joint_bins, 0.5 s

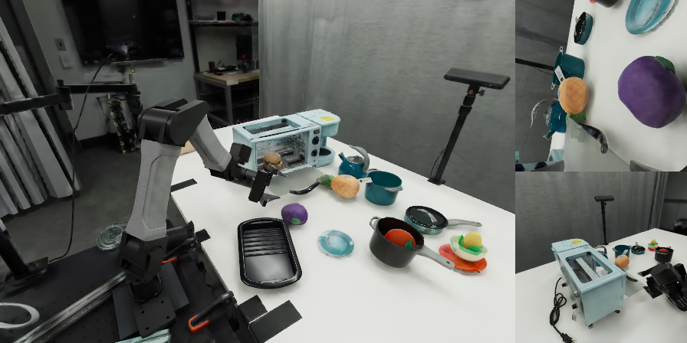R joints 29 118 58 21 52 103, 479 139 79, 79 -46 -40, -49 -11 -86, 74. Camera 15 -458 564, 46 74 -49, 84 -54 -3

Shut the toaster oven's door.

123 105 116 153 84 101 255
